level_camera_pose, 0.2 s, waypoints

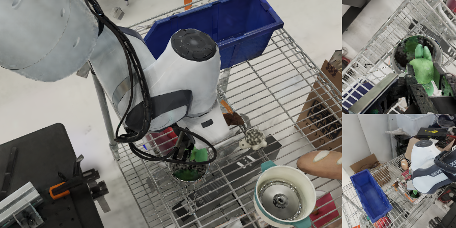R 36 824 420, 0 100 0, 31 0 95, 32. Camera 904, 0 85 53, 100 0 0
R509706355500600500531500595032

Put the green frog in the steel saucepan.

R511711356503600502531497595001
